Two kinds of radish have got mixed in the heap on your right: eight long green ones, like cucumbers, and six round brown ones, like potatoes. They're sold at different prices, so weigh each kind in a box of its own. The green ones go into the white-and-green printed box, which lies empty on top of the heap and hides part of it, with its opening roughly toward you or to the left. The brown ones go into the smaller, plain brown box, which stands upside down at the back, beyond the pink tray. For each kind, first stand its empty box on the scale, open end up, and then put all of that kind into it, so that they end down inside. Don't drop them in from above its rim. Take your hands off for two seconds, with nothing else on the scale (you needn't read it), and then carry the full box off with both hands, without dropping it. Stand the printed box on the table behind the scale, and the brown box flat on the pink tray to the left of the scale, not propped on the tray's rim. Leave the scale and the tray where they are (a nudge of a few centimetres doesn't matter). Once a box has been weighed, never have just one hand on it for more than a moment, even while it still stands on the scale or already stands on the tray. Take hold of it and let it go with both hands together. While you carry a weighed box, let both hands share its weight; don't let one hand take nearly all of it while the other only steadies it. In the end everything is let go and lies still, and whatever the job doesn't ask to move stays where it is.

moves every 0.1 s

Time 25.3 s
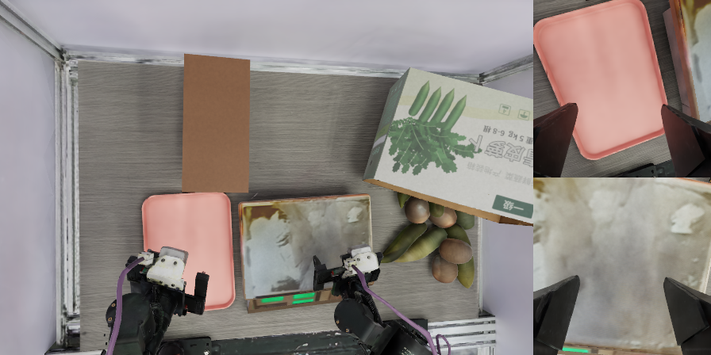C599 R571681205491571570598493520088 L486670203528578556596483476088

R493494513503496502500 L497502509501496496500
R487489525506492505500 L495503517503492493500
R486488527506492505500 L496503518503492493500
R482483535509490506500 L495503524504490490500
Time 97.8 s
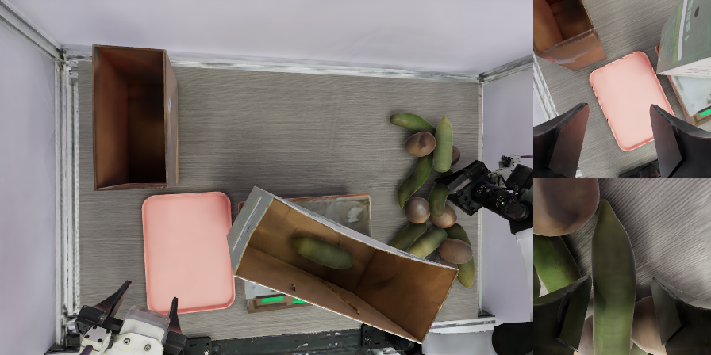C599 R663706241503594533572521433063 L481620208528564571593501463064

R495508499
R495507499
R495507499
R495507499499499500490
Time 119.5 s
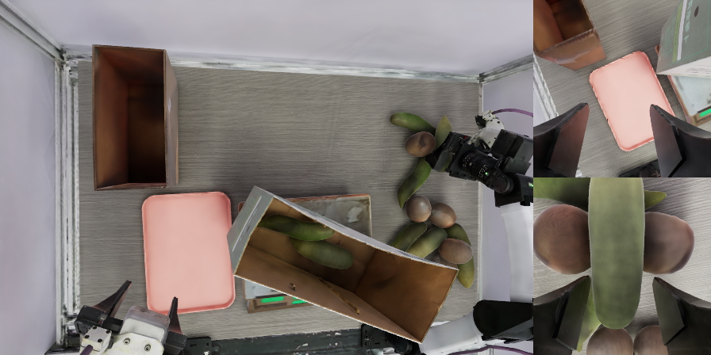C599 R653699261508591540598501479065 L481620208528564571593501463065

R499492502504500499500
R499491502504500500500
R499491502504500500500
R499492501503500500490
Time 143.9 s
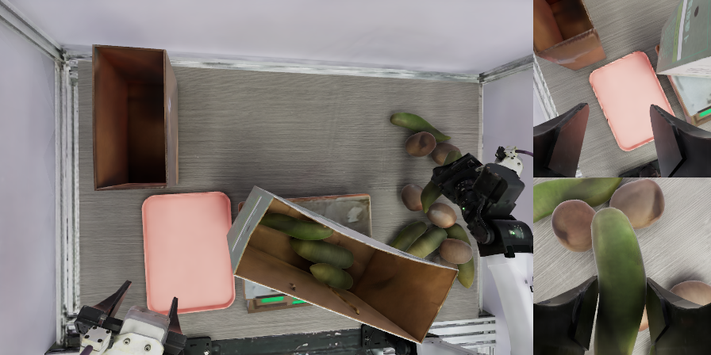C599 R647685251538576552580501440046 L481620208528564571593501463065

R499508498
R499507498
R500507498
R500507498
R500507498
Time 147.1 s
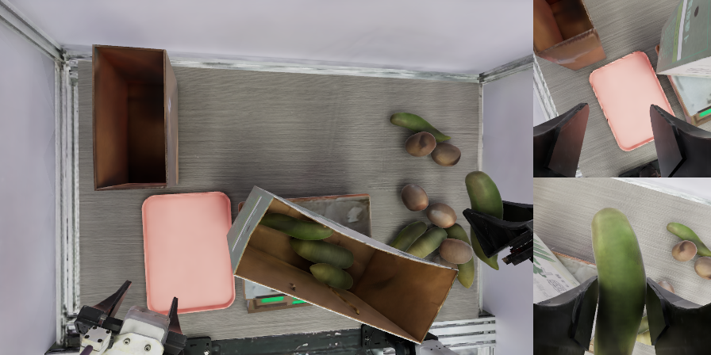C599 R609617237464558573592510537046 L481620208528564571593501463065

R452457464510467504490
R452462462510467504490
R453468459510469504490
R454471458510470504490
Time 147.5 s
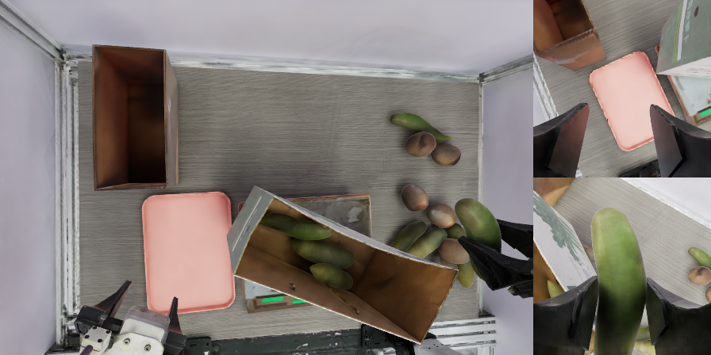C599 R597608230445552566580509560046 L481620208528564571593501463065

R460475462509474504490
R461474459510475503490
R460471456511476503490
R462470456512477503490
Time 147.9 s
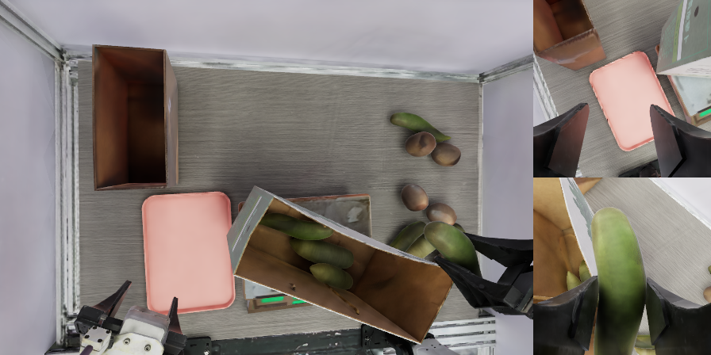C599 R585608223433551555567508574046 L481620208528564571593501463065

R460473455511477503490
R460477457510478502490
R462481461509479502490
R461491470507482500490
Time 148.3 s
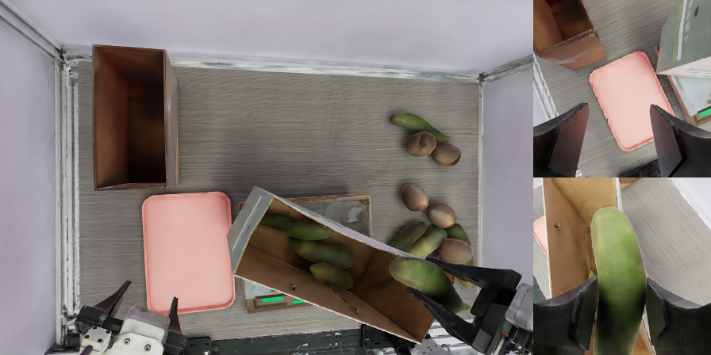C599 R572606214425549543552505585046 L481620208528564571593501463065

R464500479506485498490
R465507487505488497490
R467517497503491496490
R471521506503495496490
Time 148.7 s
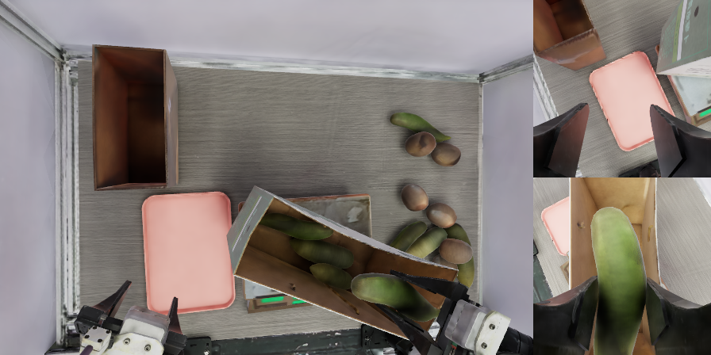C599 R562612209424555534543503590046 L481620208528564571593501463065

R472523512503497497490
R473524513503498497490
R472524513503497498490
R472525512502497498490
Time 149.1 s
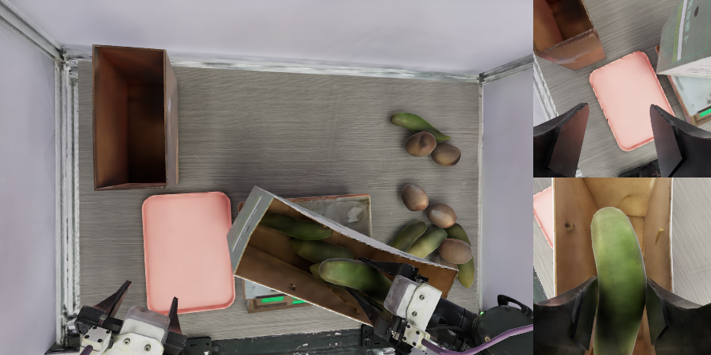C599 R555624212428562532543502590046 L481620208528564571593501463065

R472528513501497498490
R472532512500498497490
R473533511500498497490
R475533510500498497490
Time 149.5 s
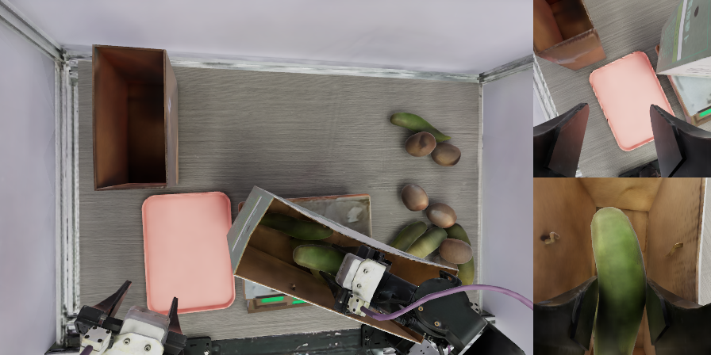C599 R548637214434569530542501591046 L481620208528564571593501463065

R477533509500498497490
R478533509499498498490
R479534508499498498490
R481533507499498498490
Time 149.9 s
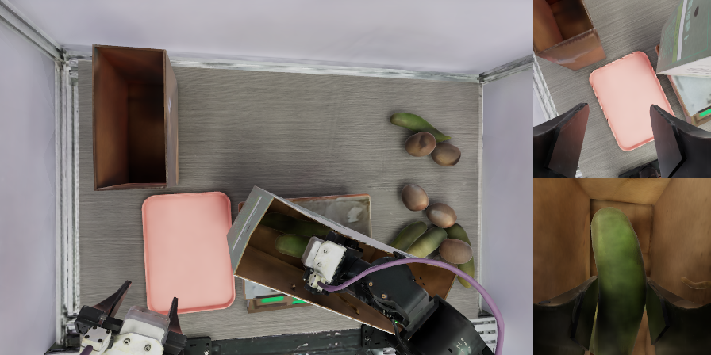C599 R544650216439574528542500591046 L481620208528564571593501463065

R483528505499498498490
R485520504
R488514502499498501490
R490511500499497501490
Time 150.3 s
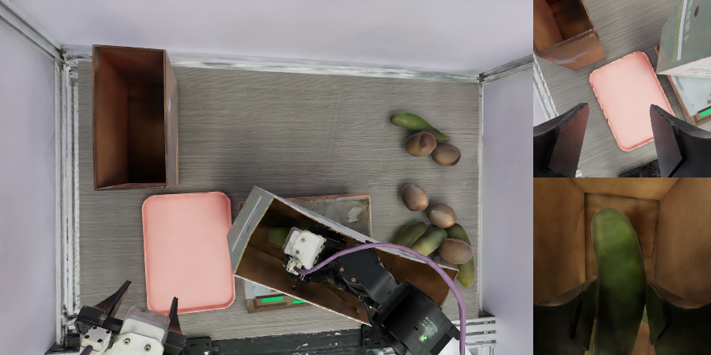C599 R541659217443577527542500591046 L481620208528564571593501463065

R491509499499497501490
R491509498498497501490
R492509497498497501490
R493508497498497501490
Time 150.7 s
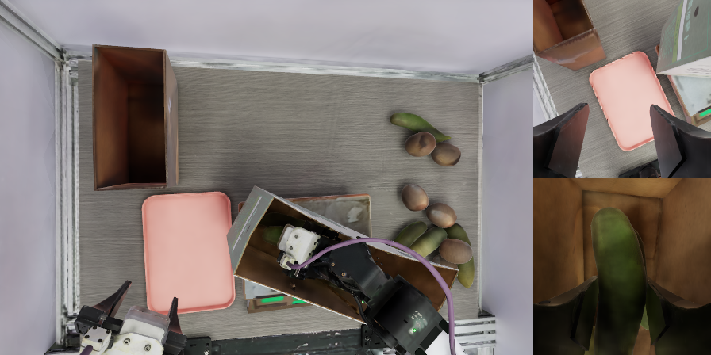C599 R540662218444579525541500591046 L481620208528564571593501463065

R493507497498497501490
R493507497498497501490
R493505497498497502490
R494503497499497502514
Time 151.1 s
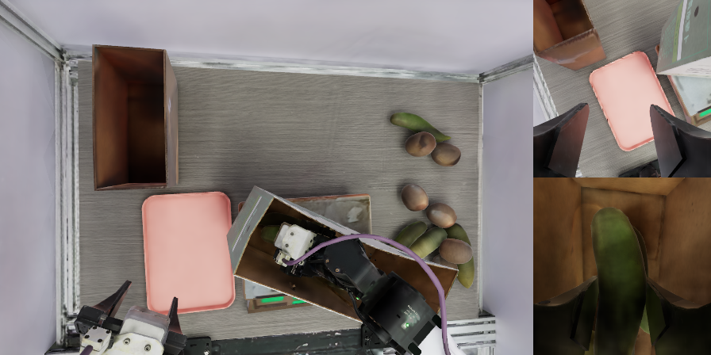C599 R540665218445580524541500591046 L481620208528564571593501463065

R494500497499497502509
R494498497499497503509
R495499496499497502500
R496499495498497502500
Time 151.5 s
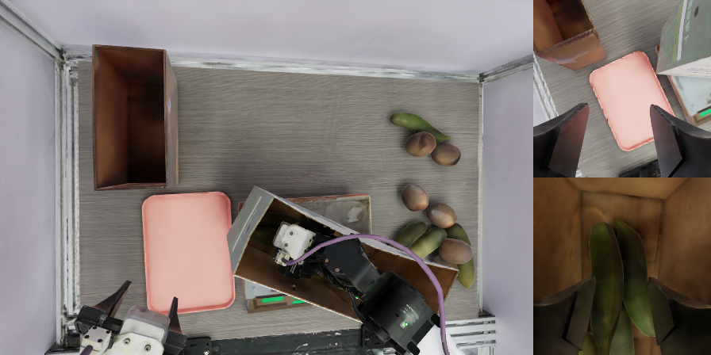C599 R539665218444579525541500591055 L481620208528564571593501463065

R497500495498498501500
R497500495498498501500
R498500496
R499500497
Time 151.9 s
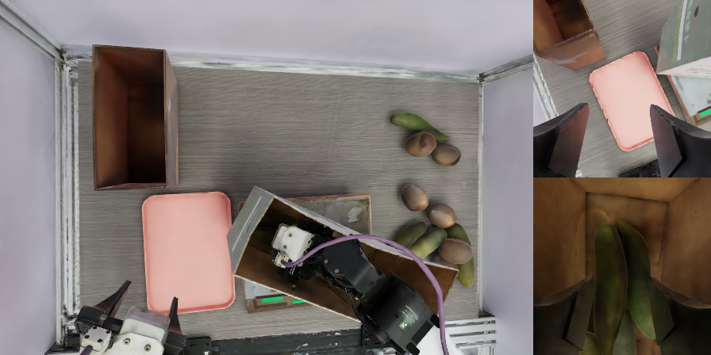C599 R539665217443579524540501592055 L481620208528564571593501463065

R500500498
hold
hold
hold
R503487498500500502500
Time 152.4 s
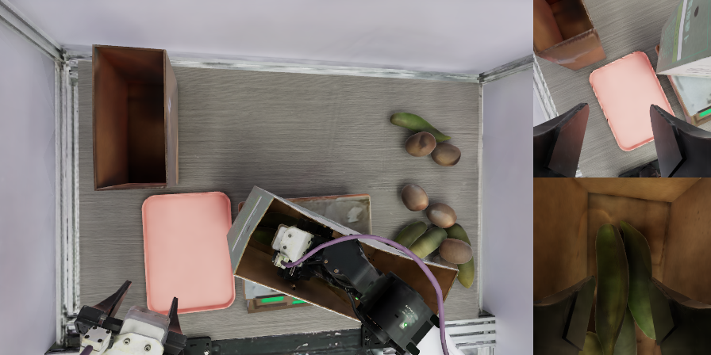C599 R538665217442579523539502592055 L481620208528564571593501463065

R505473496500500504500
R509449493501499508485
R512427492503500512485
R519415490505500515489
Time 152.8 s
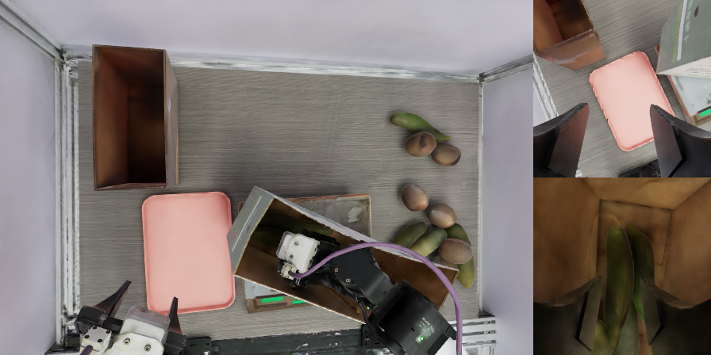C599 R538655215438575521537504593041 L481620208528564571593501463065

R526410488506501516500
R525432490504502512500
R527433488504501512500
R529436486503501512500
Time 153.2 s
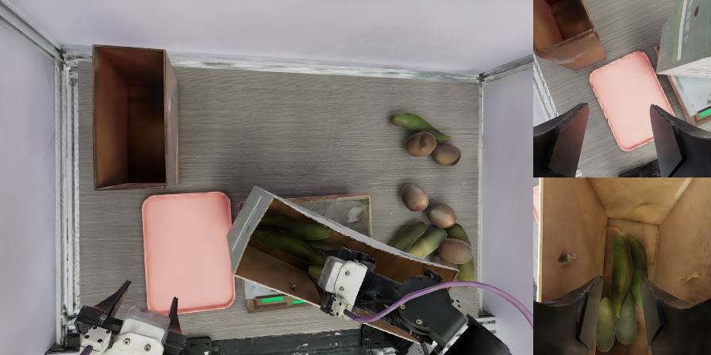C599 R543634213429565525536504593040 L481620208528564571593501463065

R535430484503501513500
R541422482505501515500
R551425479506503515500
R559435476505504513500
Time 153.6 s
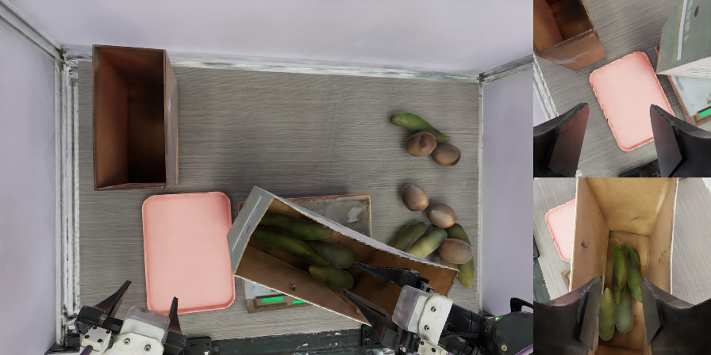C599 R553614211421553530537504593040 L481620208528564571593501463065

R561454478502506509500
R558466480502507506500
R545480483500506504500
R543490485500506502500
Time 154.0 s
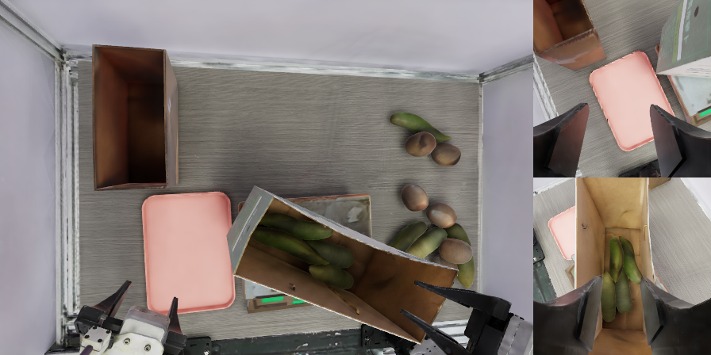C599 R570603207420547537545506589040 L481620208528564571593501463065

R545495487500506501500
R548500489500508500500
R549503489500509499500
R547507488500508499500
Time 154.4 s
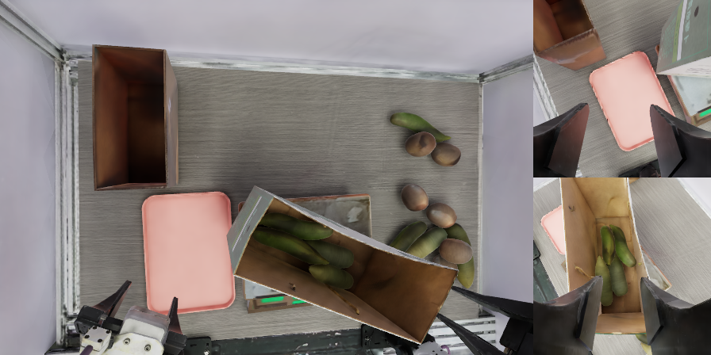C599 R584603205424547545554507584040 L481620208528564571593501463065

R546509488500508499500
R545512490500509498500
R543515490500509498500
R542517490500509498500
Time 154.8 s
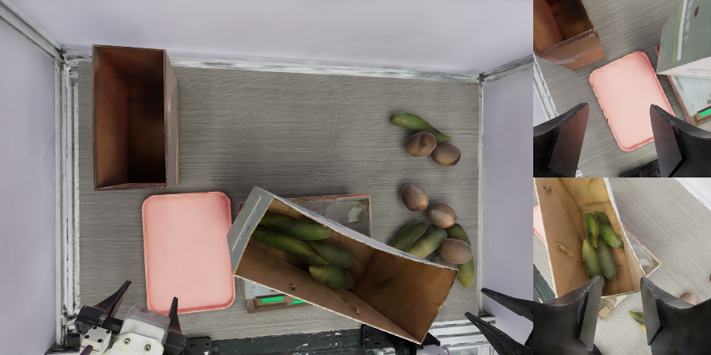C599 R599607203431549553565508576040 L481620208528564571593501463065

R541521491499509497500
R540523492499509497500
R538525492499509497500
R537528492498509497507
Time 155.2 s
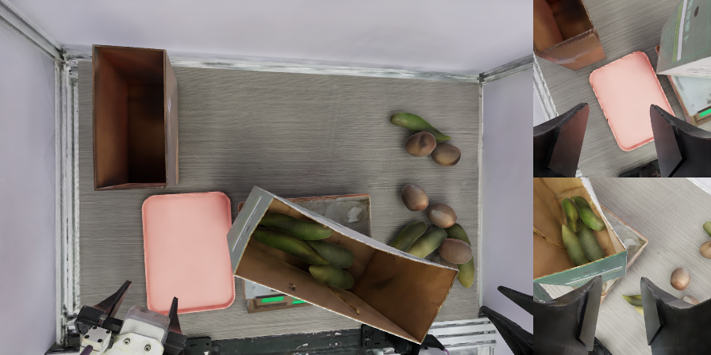C599 R613614201440552561574509566041 L481620208528564571593501463065

R536529492499509496507
R534530493499509496506
R523521494500505497500
R523521496500505497505
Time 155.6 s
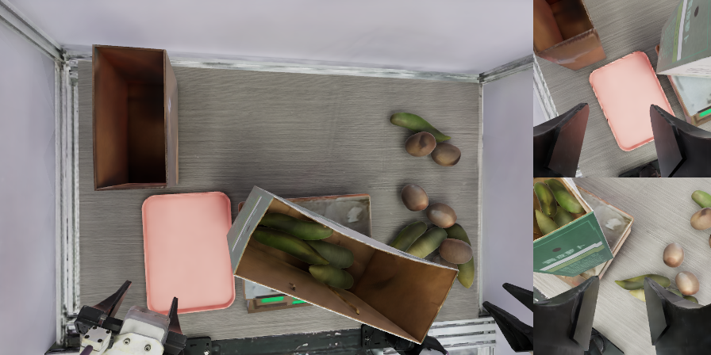C599 R623622199448557564581509557048 L481620208528564571593501463065

R525522497501506496505
R532531496499509497500
R524522497500506497500
R525521498501506496500
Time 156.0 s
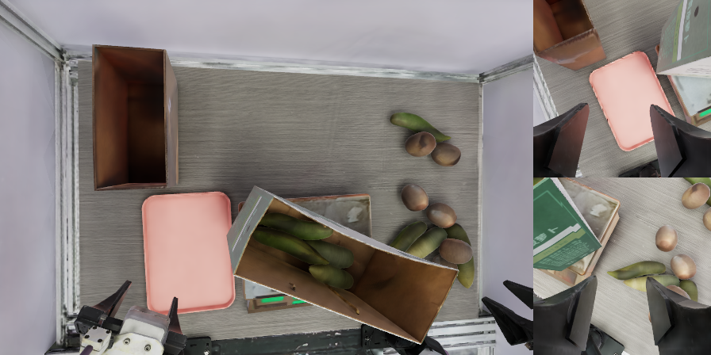C599 R631630197455560567586510550052 L481620208528564571593501463065

R526523498501506495500
R533531496499509496500
R526523497500507496500
R527523496500506495508
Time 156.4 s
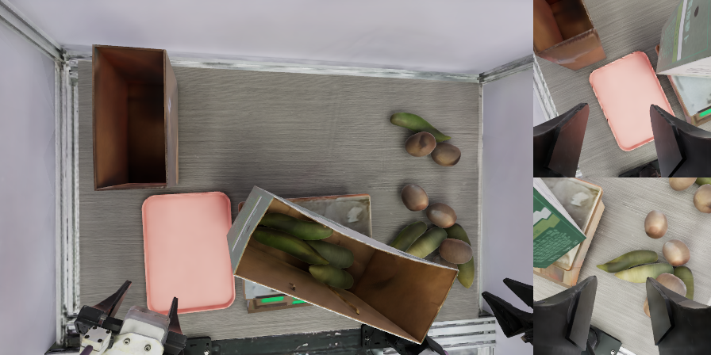C599 R638638196461562568590510542053 L481620208528564571593501463065

R528525495500506494508
R534532492498509494506
R527524494499507495500
R527525494498507495500
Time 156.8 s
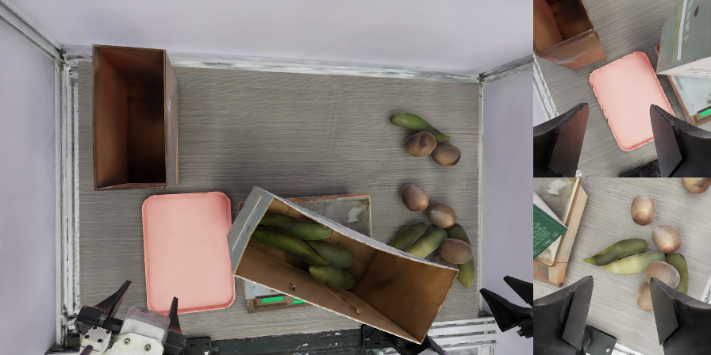C599 R645646195468564570593509535059 L481620208528564571593501463065

R530526493498507494500
R536534490497510494500
R529526492498507495500
R528526492498507494500
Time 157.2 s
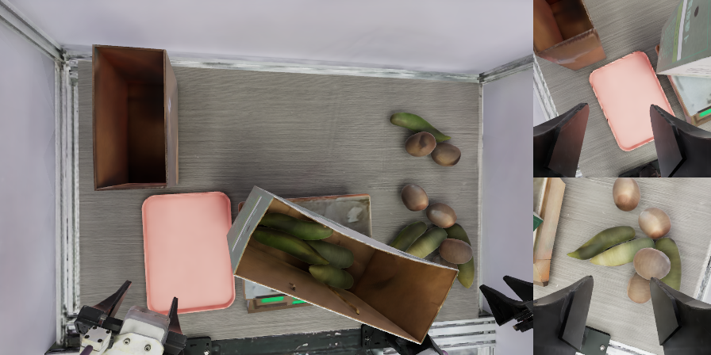C599 R653654193475567570596508527059 L481620208528564571593501463065

R530526491498507494500
R535534488496509494500
R528527489497507495500
R529527490497507495500
